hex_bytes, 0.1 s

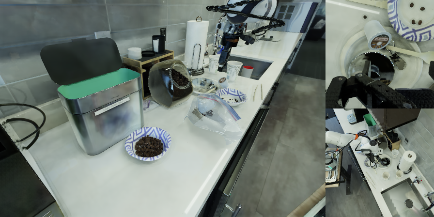R 300 271 780, -6 100 6, -48 2 -88, 88. Camera 412, 0 55 83, 100 0 0

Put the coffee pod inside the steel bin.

8337B482E7DE82E64100A
